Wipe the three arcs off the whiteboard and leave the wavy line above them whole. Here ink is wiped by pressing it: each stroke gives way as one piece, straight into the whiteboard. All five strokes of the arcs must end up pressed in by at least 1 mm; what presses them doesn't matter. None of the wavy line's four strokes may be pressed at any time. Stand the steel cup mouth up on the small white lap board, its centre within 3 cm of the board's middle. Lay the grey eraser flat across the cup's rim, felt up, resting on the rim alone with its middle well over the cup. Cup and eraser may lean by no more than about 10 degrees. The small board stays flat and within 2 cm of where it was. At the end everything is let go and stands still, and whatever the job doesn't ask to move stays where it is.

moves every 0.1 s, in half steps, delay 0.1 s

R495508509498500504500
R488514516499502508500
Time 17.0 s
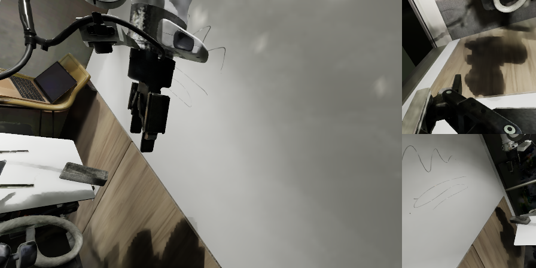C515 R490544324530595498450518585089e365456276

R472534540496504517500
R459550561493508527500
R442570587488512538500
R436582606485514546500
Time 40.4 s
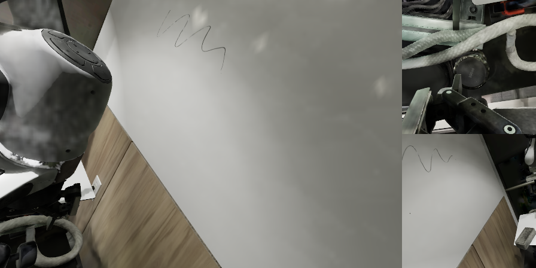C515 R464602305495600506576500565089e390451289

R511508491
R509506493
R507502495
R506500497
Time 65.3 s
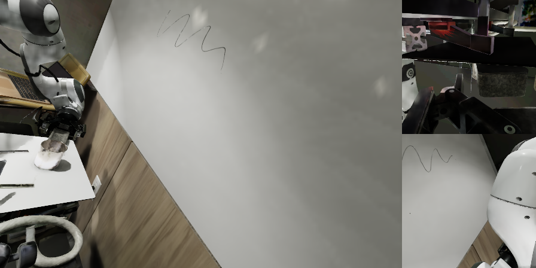C515 R414612393548503413587504549085e369528373

hold
hold
hold
R500500500500500500460
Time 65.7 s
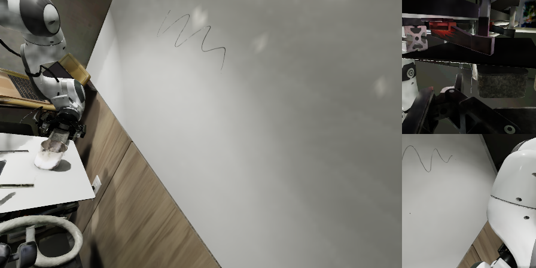C515 R414612393548504412588504548085e369528373

R500500500500500500460
R500500500500500500460
R500500500500500500460
R500500500500500500460e483504496
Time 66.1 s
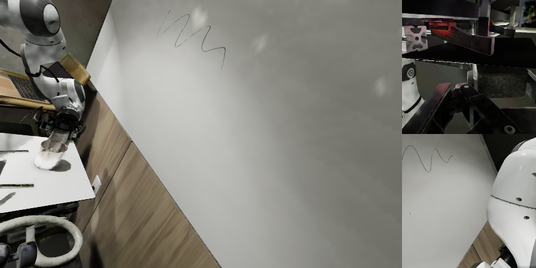C515 R414612393548504412588504548056e369528373

R500500500500500500460e479504494
R500492502500498500460
R500486504500498500460
R502470504495498511460
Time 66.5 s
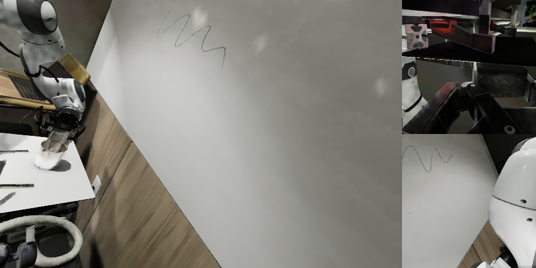C515 R414611393548503412588505548049e367528373

R502454502490500521490
R504434502477502545490
R504412500465502565490
R504402498452504588490
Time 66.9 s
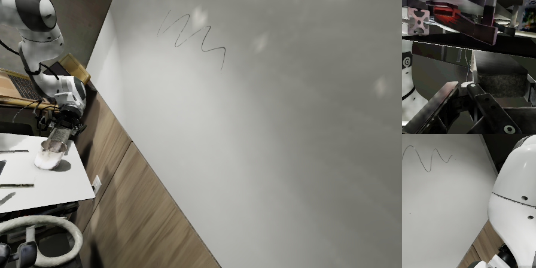C515 R414609394548504412587515548049e366527373

R503400494442504606490
R507408489437506616490
R508414483434504621490
R515430472434504623490
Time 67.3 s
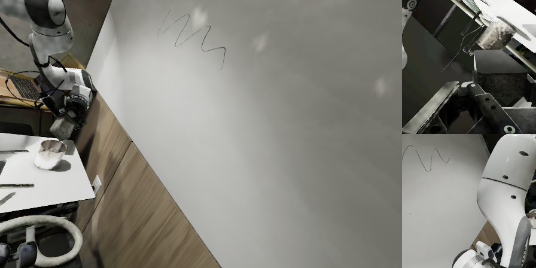C515 R414596396544502410563571532049e372519373

R520444461434504623490
R526460447434502623490
R531468436434502623490
R534474430434500623490
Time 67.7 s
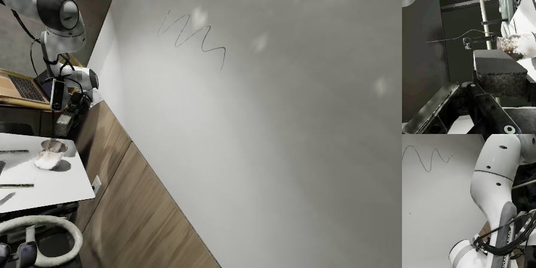C515 R417590392541498409506600501049e380514373

R535474425434500623490
R535474425436500622490
R536474427438498622490e555428475
R536476427440498622490e553428472
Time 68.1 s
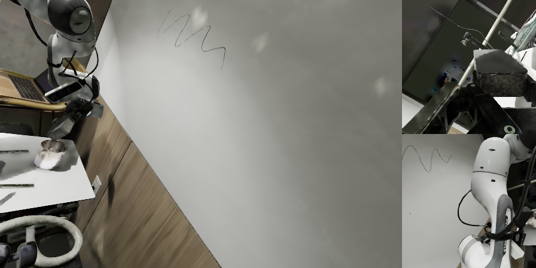C515 R421589383540492409446578470049e389509372

R536480429442498620490
R535488435450496607490
R533496440459496594490
R527508453472494568490
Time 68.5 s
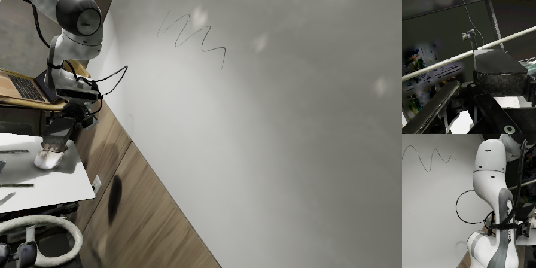C515 R426589374542488410413523457049e396505370

R522514461483494546490
R515516474493492525490
R510518483499492512490
R507514491503490506490
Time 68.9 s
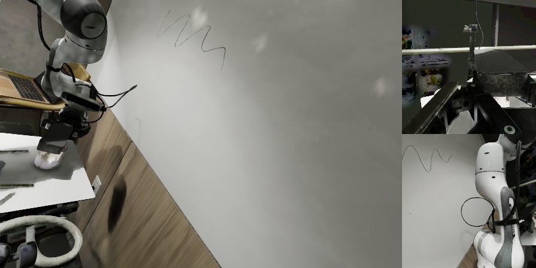C515 R428592369543488410410497457049e401504369

R505514495504490503490
R506510497504492502490
R506506499504492502490
R506502499504492500490
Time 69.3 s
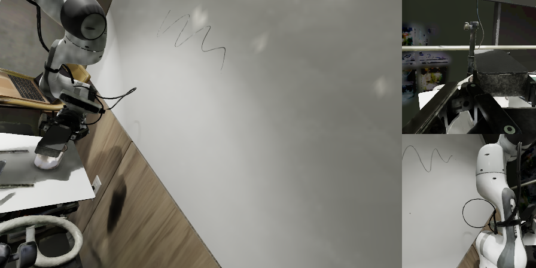C515 R428594368544489411410495457049e401505370

R506500499506492499490
R506500499506492499490
R506500499506492499490
R504498498504494500490
R503496496
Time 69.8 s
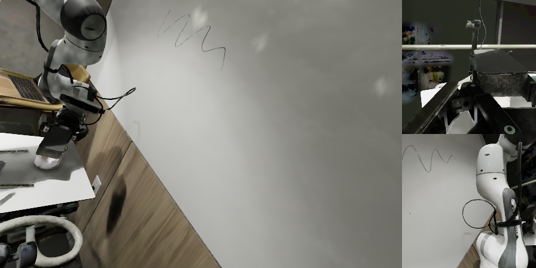C515 R429595369546489412411494455049e401505370

R502494496
R502494496
R500494498
R500496500
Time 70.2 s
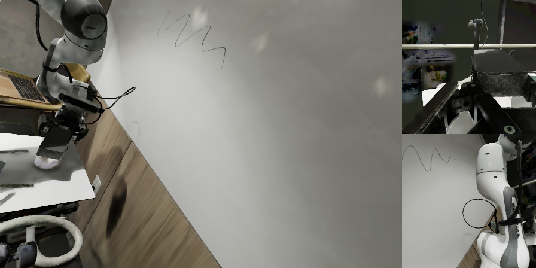C515 R429595368547490412412495453049e401504369

hold
hold
hold
hold
R498502500500500500533
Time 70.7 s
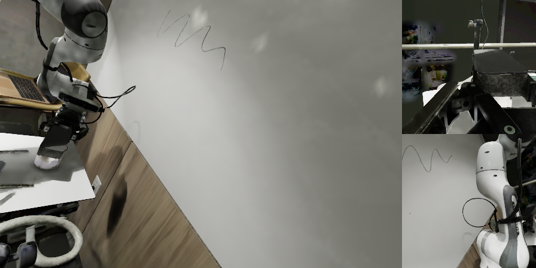C515 R429594368547491412412496453049e401503369

R498502500500500500533
R498502500500500500533
R498500500500500500525
R497498506500500500515
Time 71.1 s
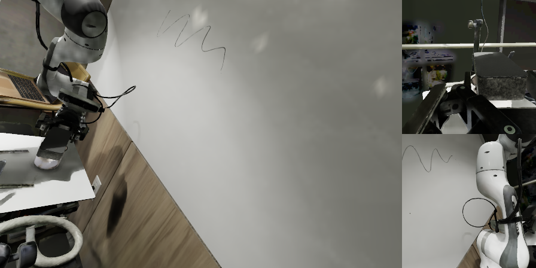C515 R429594368547491412412496453072e401503369

R493496511500500500505
R487488526502500502500
R480482539
R476468551515502506500
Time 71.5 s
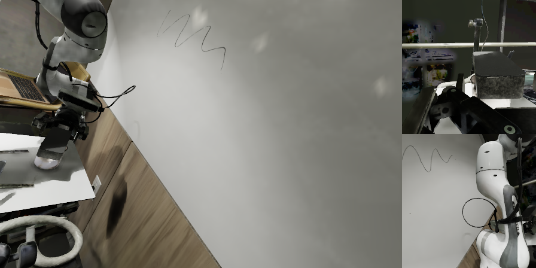C515 R428594369547492412412496453082e401502369

R473454560523502511500
R472442556539504522500
R474436549552506532500
R480432537563506539500
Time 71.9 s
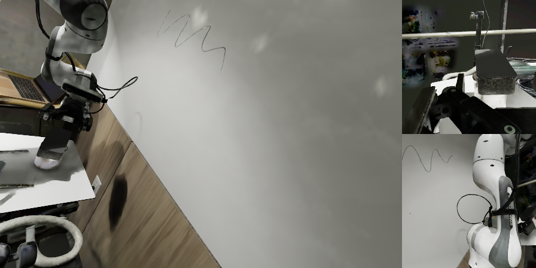C515 R425590377548505412412498452082e400496365

R487428524569506542500
R491428513569504542500
R491432507567504540500
R492442499559502535500
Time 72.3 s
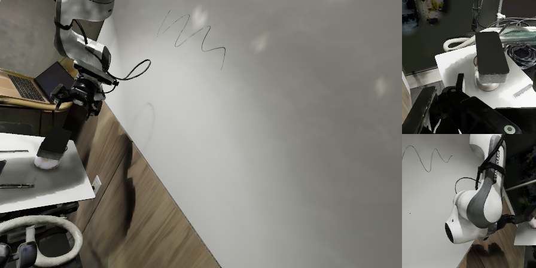C515 R422583385542539418411498454082e402478353

R491452495550500530500
R493470489531498521500
R492484487516496514500
R493496489505496509500
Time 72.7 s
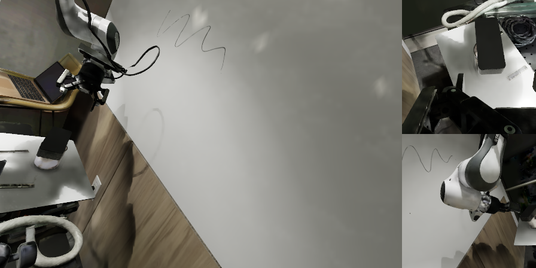C515 R422574387533566432411498455082e399462334

R491504493501498508500
R494506497501498508500
R496502498501498508500
R498498500501498506500
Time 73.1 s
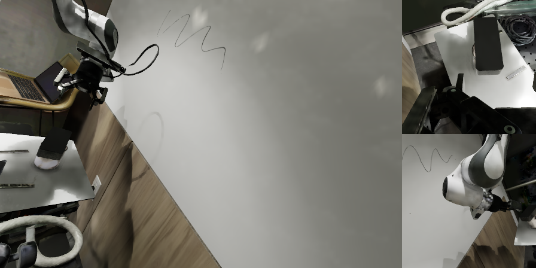C515 R421574385533568434411498454082e398460331

R498496500
R498496500
hold
hold
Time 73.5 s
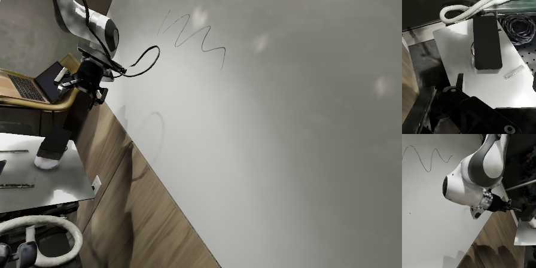C515 R421574385531569435412496453082e398460331

hold
hold
hold
hold
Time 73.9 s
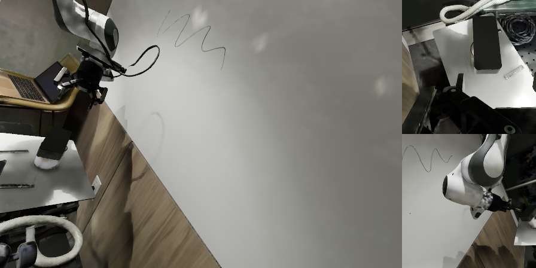C515 R421574385532569435412496453082e398460331

hold
hold
hold
hold
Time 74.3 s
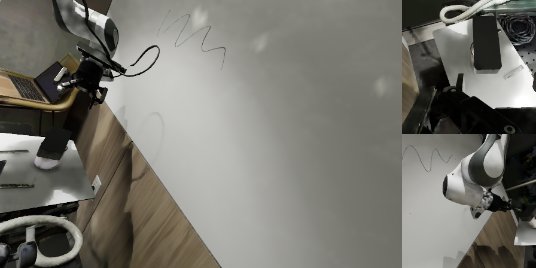C515 R421574385532569435412496453082e398460331

hold
hold
hold
hold
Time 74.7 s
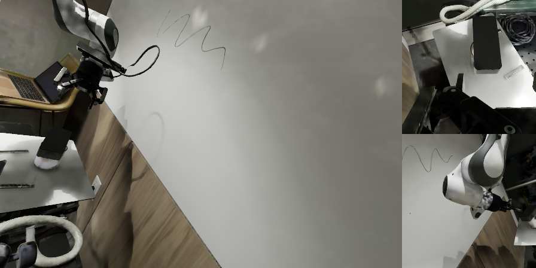C515 R421574385532569435412496453082e398460331

done
